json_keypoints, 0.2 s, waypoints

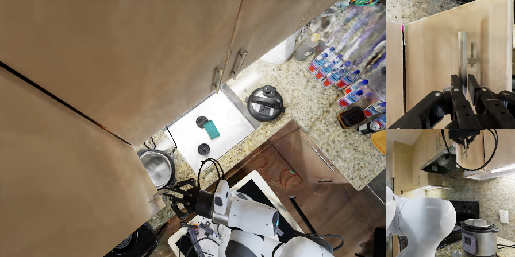R 337 72 854, 79 53 -30, -56 83 -1, 13. Camera 300 -9 1690, 17 -14 -98, -64 -77 0
{"arm": {"points": [242.1, 7.9, 889.5, 346.4, 58.4, 854.2, 328.2, 85.3, 853.9]}}

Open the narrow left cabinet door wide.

{"arm": {"points": [251.8, -20.5, 889.3, 349.8, 40.1, 854.0, 337.5, 56.5, 854.0]}}
